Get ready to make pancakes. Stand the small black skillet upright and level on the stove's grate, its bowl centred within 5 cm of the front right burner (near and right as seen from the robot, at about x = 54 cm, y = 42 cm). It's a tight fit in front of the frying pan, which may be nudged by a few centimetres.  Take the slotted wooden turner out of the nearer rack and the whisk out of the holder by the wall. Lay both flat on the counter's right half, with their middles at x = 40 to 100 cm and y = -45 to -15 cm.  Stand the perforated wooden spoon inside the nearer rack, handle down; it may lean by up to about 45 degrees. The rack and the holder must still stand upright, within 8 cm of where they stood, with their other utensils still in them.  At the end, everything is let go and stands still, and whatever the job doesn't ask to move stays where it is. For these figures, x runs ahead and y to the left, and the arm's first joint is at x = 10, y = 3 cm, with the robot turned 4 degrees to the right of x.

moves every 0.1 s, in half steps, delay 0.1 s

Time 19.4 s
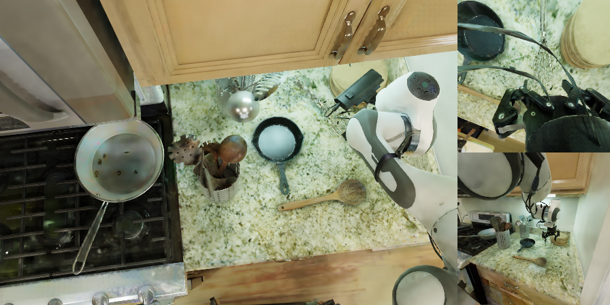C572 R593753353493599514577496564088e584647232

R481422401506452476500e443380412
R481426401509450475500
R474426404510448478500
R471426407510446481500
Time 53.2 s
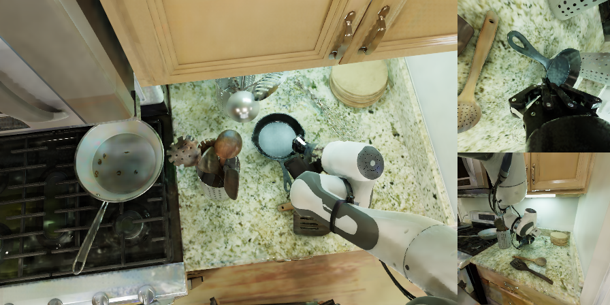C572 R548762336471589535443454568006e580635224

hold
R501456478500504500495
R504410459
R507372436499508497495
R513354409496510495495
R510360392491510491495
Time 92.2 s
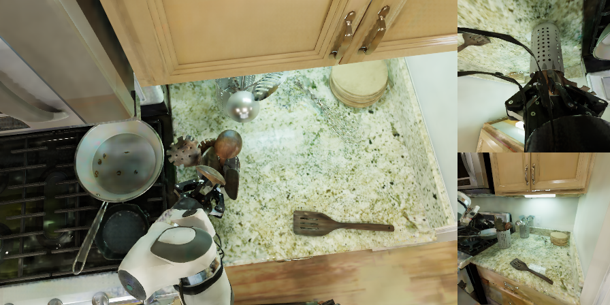C572 R489725305537562569411503546024e519609188

R500514509
R500514509504504500490
R501508510504504500490
R501502510504504500490
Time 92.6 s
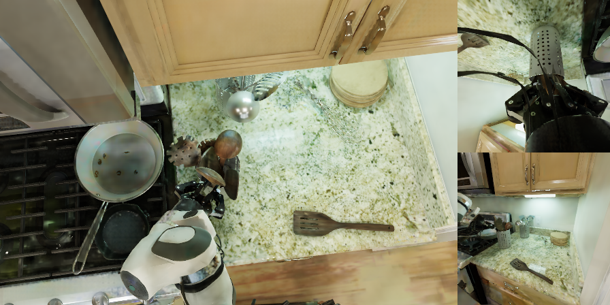C572 R489727305537563569411502545024e519609190

R501496510504506500490
R501492510505506498490
R501492510505506498490
R501492510505504498490
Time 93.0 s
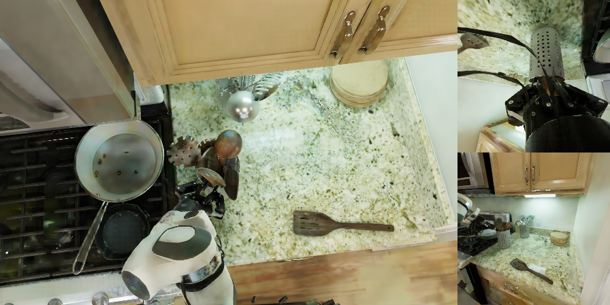C572 R489728305537563569411502546024e519609191

R500492509
R500494509
R501496507
R500498504
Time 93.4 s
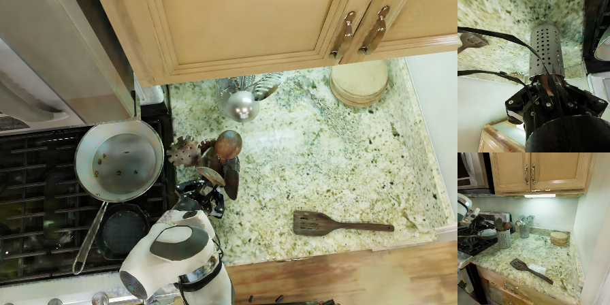C572 R489727306538561569412501547024e519609192

hold
hold
hold
hold
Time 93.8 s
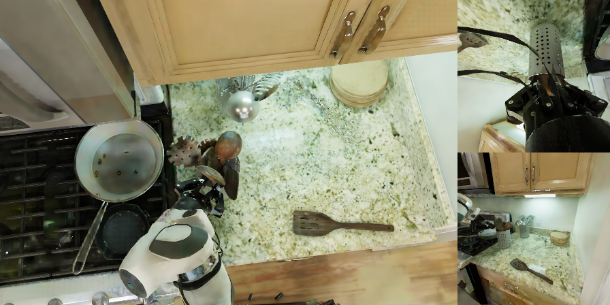C572 R489727306538561569412501547024e519609192

R501500498500500500514
hold
hold
R501500498500500500495
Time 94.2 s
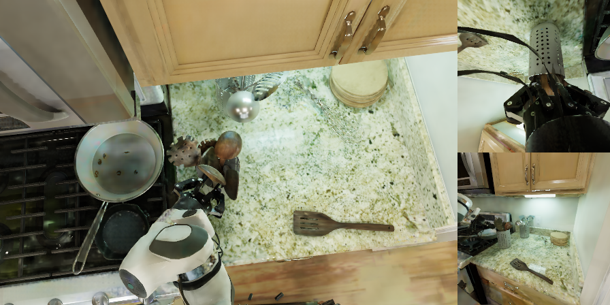C572 R489727306538561569412501547035e519609192

R501500498500500500488
R501500498500500500492
hold
hold
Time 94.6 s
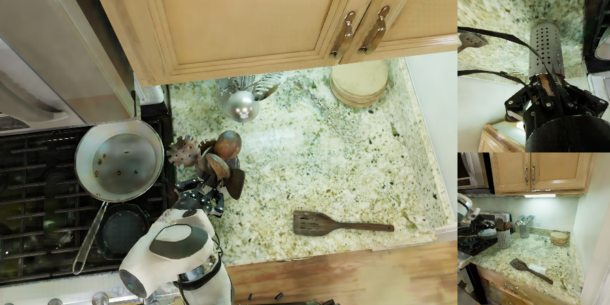C572 R489727306538561569412501547026e519609192

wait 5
R501500498500500500510
R501500498500500500510
R501500498500500500507
hold
hold
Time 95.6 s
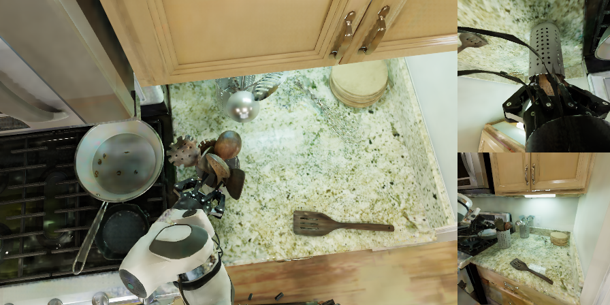C572 R489727306538561570412501547037e519609191

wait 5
R492484482
R481468464
R473450449500500500506
R470436438498500499506
R470414429499498497511
R472400421499498497506
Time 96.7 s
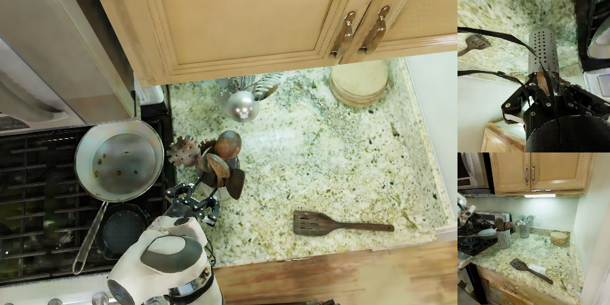C572 R485722300538562569412500548043e519610183

R476386419500498496511
R478380415500498496506
R489412437499498497505
R499450461
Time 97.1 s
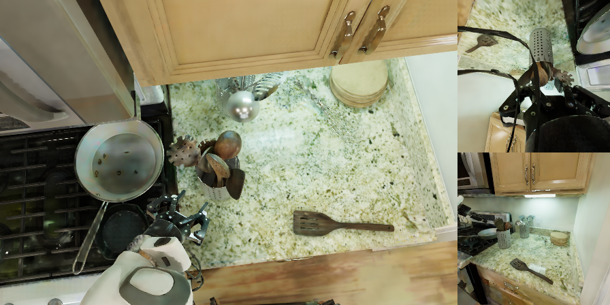C572 R479706290538561570412500548055e523612165

R508484481
R511504492492500498500
R506510497492500498500
R502508496492500498500
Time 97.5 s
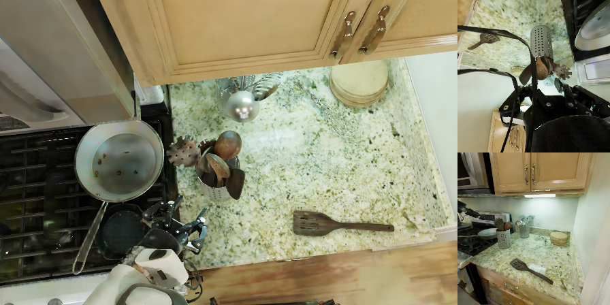C572 R479701286538559571412500547055e526614158

R499506497494500499500
R498504499
hold
hold
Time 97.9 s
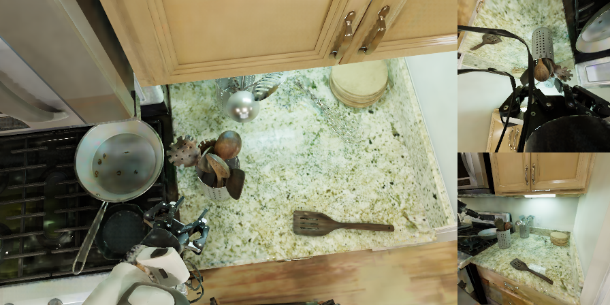C572 R480702286538561570412501547055e526614158

R495500502
R495498502
R495496502
R496496503
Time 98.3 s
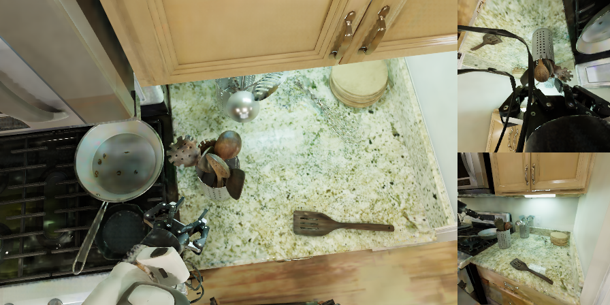C572 R480702286538561569412502547055e526613158

R497498501
hold
hold
hold
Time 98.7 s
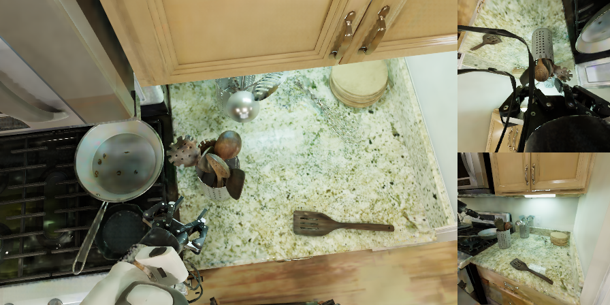C572 R479702286538561569412502547055e526613159

hold
hold
hold
hold
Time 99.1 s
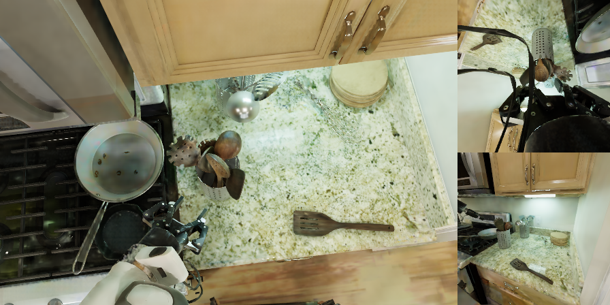C572 R479702286538561569412502547055e526613159

hold
hold
hold
hold
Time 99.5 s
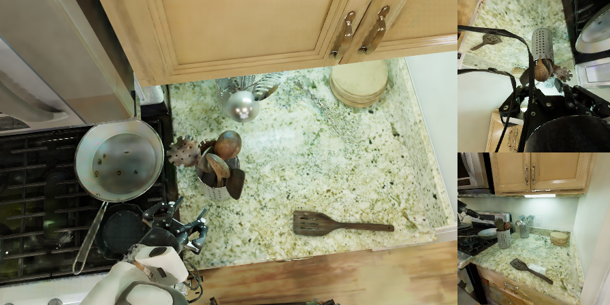C572 R479702286538561569412502547055e526613159

hold
hold
hold
hold
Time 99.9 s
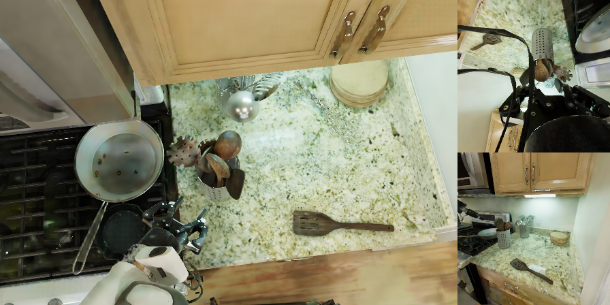C572 R479702286538561569412502547055e526613159

done
